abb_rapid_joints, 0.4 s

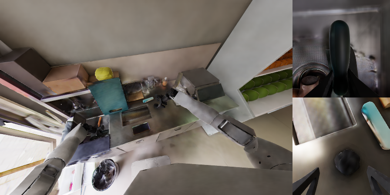R joints -31 -39 47 82 -1 -28 59, 606 -139 69, 11 52 -85, 98 -20 0, 80. L joints 19 47 -41 -49 -12 -15 58, 479 492 -142, 1 -34 -94, -100 -7 2, 24. Torso joints -214. Base. Head -8 52. Camera 167 52 778, 60 -9 -79, -15 -99 0
T_ROB_R: MoveAbsJ [-31.5,-38.6,47.3,81.7,-1.1,-28.2,59.0], vmax, fine, tool0;
T_ROB_R: g_MoveTo 79.5;
T_ROB_L: MoveAbsJ [19.0,46.9,-41.4,-49.3,-12.2,-15.3,57.9], vmax, fine, tool0;
T_ROB_L: g_MoveTo 24.4;
Set_torso [-213.9];
Set_base [0.0,0.0,0.0];
Set_head [-8.2,51.9];

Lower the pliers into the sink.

T_ROB_R: g_MoveTo 81.0;
T_ROB_L: MoveAbsJ [19.2,46.9,-41.4,-49.3,-12.3,-15.3,57.7], vmax, fine, tool0;
T_ROB_L: g_MoveTo 0.0;
